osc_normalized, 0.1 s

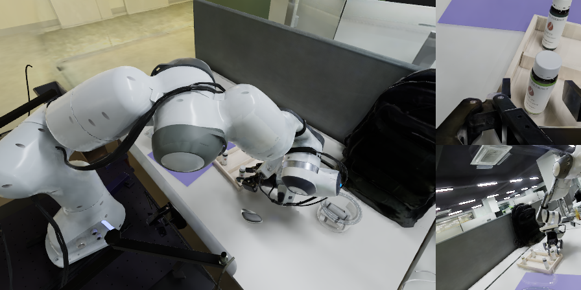R 484 -155 43, -21 84 -50, 97 24 0, 51. Camera 43 -510 753, 47 54 -70, 75 -66 0

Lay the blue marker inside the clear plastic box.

[0.000, 0.000, 0.000, 0.000, 0.000, 0.000, -0.20]
